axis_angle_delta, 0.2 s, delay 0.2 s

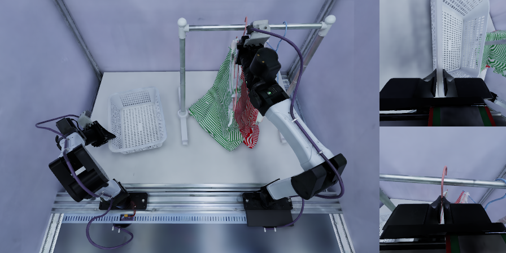R 435 -164 482, 98 9 16, 9 -99 6, 4. L 277 388 99, 68 -32 -65, 19 -79 58, 14. Camera -175 3 951, 51 2 -86, 0 -100 -2

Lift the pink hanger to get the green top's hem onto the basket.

right position: -5.8 0.4 5.6; rotation: 0.41 -0.59 0.70 6.9; gripper: 0.0
left position: -1.2 0.5 3.1; rotation: -0.10 -0.15 -0.98 8.6; gripper: 0.0
